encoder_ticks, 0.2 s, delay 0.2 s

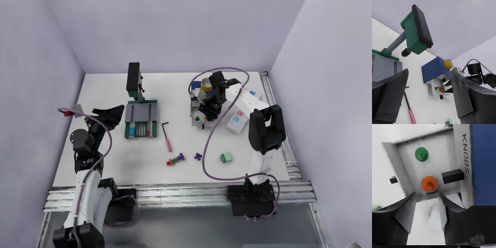R joints 19 108 86 -52 -20 -51, 364 -144 108, 13 41 -90, 96 -29 0, 39. L joints 9 36 19 23 23 -53, 289 256 277, 96 -25 11, -24 -60 77, 76. Camera -184 -2 954, 51 -2 -86, -3 -100 1
2268,3280,3025,1455,1815,1467,39,2150,2459,2263,2315,2313,1449,76

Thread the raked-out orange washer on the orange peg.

2280,3318,3017,1495,1824,1484,39,2150,2459,2263,2315,2313,1449,76
